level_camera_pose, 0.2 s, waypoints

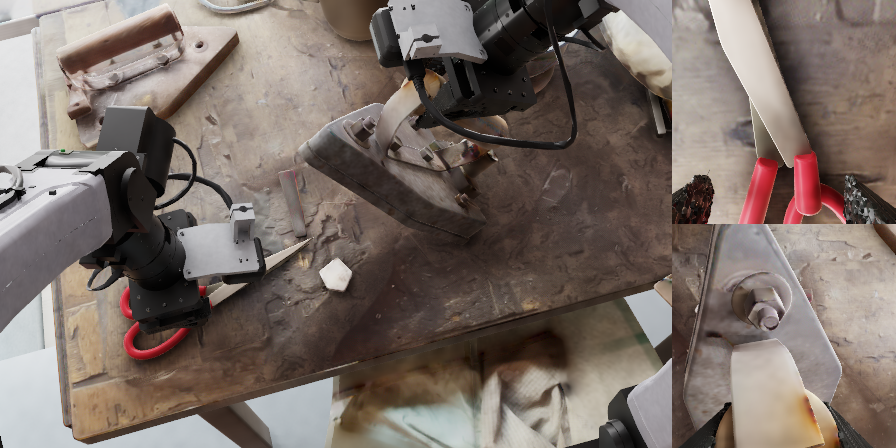R 39 521 374, -59 80 0, -20 -15 97, 39. L -208 693 262, 9 100 3, 22 1 -97, 65. Camera 715, -7 90 44, 100 8 0
R510630344441580500480485597039 L448673316509600503522501403065

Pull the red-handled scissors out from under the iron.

R511634348440580502483485597000 L448673315508600501523499403064
